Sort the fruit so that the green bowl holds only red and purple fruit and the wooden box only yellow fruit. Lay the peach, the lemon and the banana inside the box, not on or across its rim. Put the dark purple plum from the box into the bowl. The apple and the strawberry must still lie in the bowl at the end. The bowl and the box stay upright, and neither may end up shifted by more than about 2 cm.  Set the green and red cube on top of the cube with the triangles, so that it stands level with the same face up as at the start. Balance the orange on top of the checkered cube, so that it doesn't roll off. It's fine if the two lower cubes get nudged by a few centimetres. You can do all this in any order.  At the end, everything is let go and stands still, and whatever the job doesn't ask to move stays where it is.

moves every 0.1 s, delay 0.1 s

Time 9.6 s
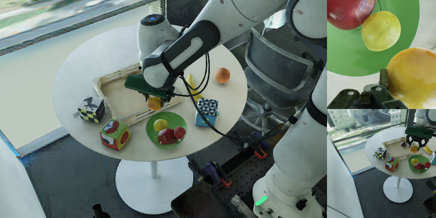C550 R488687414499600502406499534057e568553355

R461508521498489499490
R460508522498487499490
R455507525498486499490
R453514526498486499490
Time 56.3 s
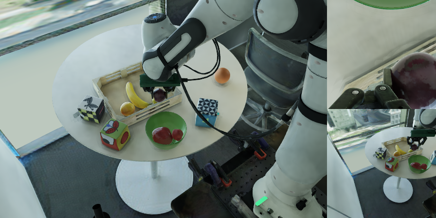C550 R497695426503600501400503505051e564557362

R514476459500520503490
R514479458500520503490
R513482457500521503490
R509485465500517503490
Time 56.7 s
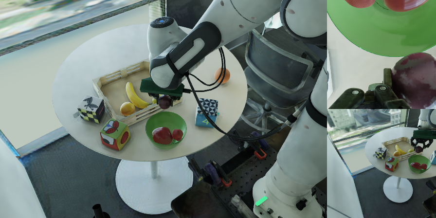C550 R502691415503600501402503522051e570552353

R507494469499515503490
R505501472499514503490
R501512480499511503490
R497517487499508503490
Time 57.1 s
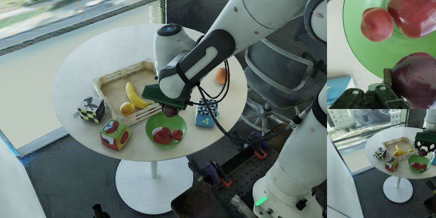C550 R507691405503600501407503536051e574550347

R493516493499505503490
R490516499499503503490
R487515502499502503490
R486513504
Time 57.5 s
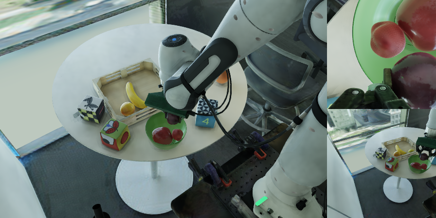C550 R509697401502600501408501540051e573550348

R486511505
R486510505
R487509506
R487509506
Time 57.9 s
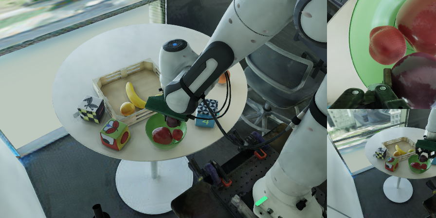C550 R509700401501600500409501541051e571551350

R487507506
R488506506
R488504507
R488502507
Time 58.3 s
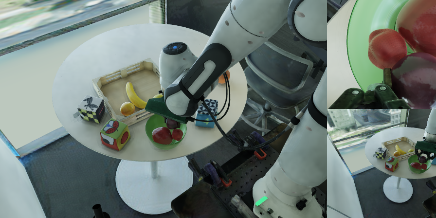C550 R509702400501600500409501541051e570551351

R488501507500501501514
R488500508500501501511
R488500508500500501511
R489500507500500501505
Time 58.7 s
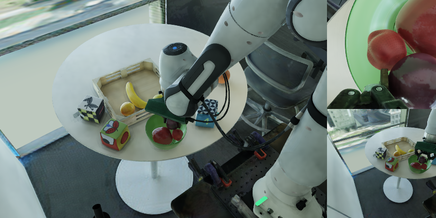C550 R508703401501600500409500541059e569552352

R491500505
R494501503
R497501501
hold
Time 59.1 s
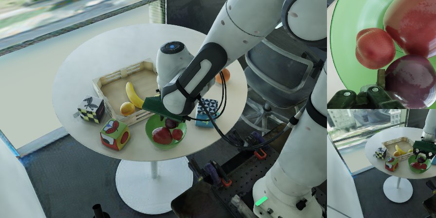C550 R505703402500600501409500541061e568552353

hold
R501499499
R502498499
R502498499
R502498499
R501498499
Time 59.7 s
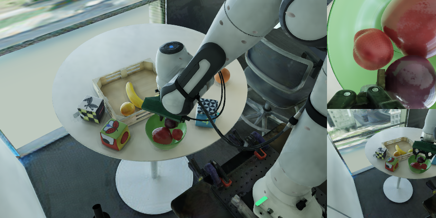C550 R505703403500600500409500541061e568553353

R501498499
R502498499
R502498499
R502498499
R502498499
R502499499
R502499499
R502499499
R502500499
R502500499
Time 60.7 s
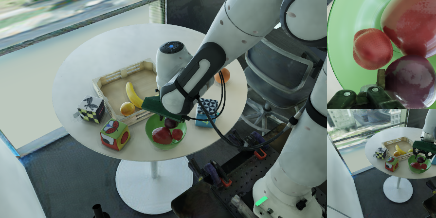C550 R505703402500600500409500541061e568552353

hold
hold
hold
hold
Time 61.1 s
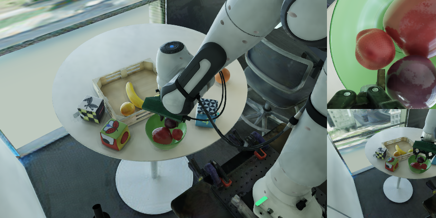C550 R506703402500600500409500541061e568552353

hold
R500497500
R500495500
R498487500
R496481500
R486475498
R477471497
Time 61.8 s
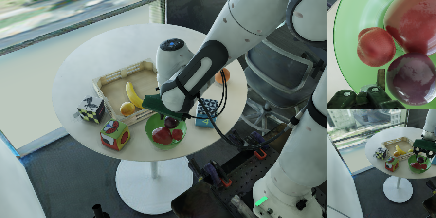C550 R506700402500600500409500541061e570551351

R464473495500501500500
R455478493
R458485494
R455493494500503499526
